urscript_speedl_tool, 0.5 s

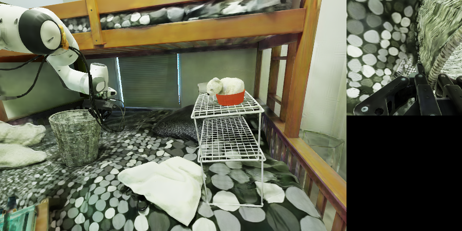R -450 318 992, -24 95 23, -97 -22 -11, 11. Camera 553, -2 29 96, 100 6 0

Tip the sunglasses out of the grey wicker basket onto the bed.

speedl(in_tool([-0.001, 0.001, -0.004, 0.01, 0.00, -0.01]), a=5)
rq_move(255)
